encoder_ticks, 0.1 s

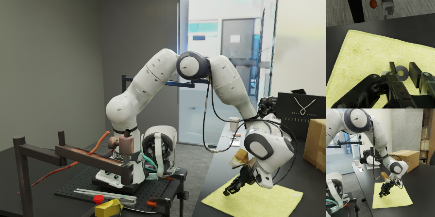R joints 9 42 1 -108 13 111 8, 423 124 17, -65 12 -75, 15 99 2, 24. Camera 530 -941 613, -35 91 -21, 93 36 0
2146,2528,2057,821,2192,3307,2142,24

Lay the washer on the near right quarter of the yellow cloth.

2144,2546,2045,854,2172,3278,2140,0
